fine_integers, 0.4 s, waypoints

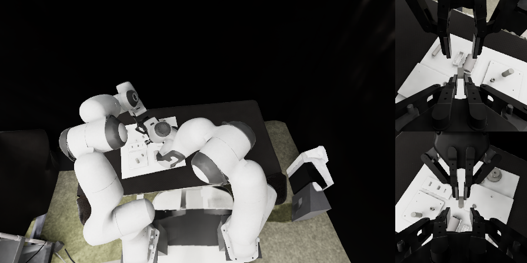R 474 180 160, 41 28 -87, 56 -83 0, 36. L 521 210 133, -48 -33 -81, -57 82 0, 12. Camera -175 -33 1194, 55 -3 -83, -6 -100 -1
47389,17998,16026,-27701,-8501,-7324,3607,52087,20964,13261,7519,-24257,2386,1157

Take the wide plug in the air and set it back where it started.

47408,17989,16015,-27697,-8507,-7320,3623,51838,20964,13237,7521,-24251,2370,0
